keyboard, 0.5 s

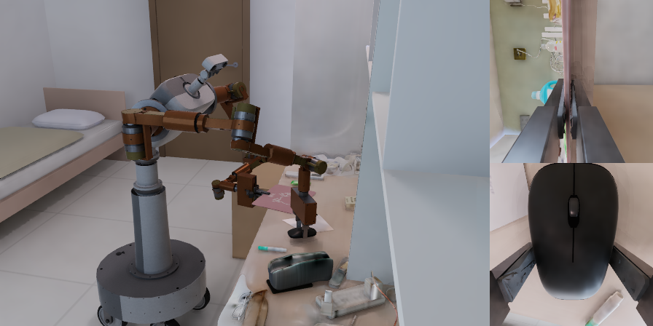R 216 822 1502, 0 100 0, 23 0 -97, 58. L 105 860 1924, 88 -1 -48, 1 100 0, 2. Base. Camera 861, 0 34 94, 100 0 0

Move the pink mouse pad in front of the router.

R> r9 x5 L> x2
